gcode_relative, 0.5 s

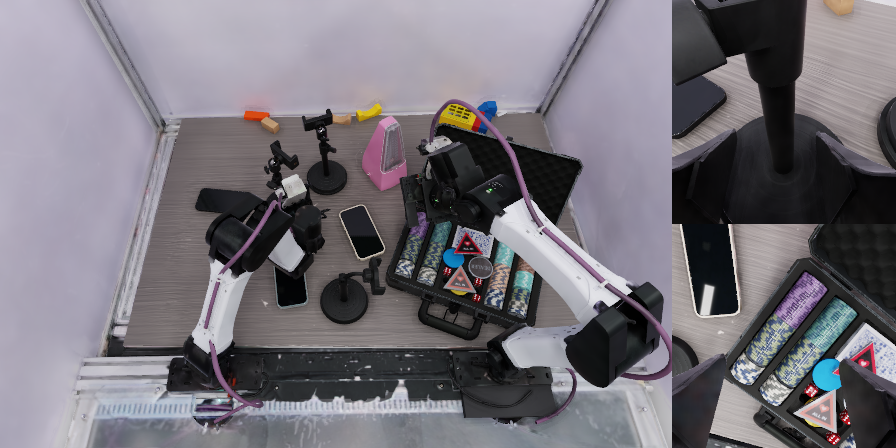R 288 -158 202, 60 18 -78, 25 -97 -4, 86. L 431 183 46, 87 48 -7, 48 -88 -4, 61. Camera -175 18 965, 50 2 -87, -1 -100 -3

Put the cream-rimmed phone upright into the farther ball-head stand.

T1 G91 G1 X14.7 Y56.8 Z-38.3 A-3.9 B12.2 C3.1 S86.2
T2 G91 G1 X-36.3 Y-19.9 Z3.1 A1.4 B1.6 C-5.0 S61.5
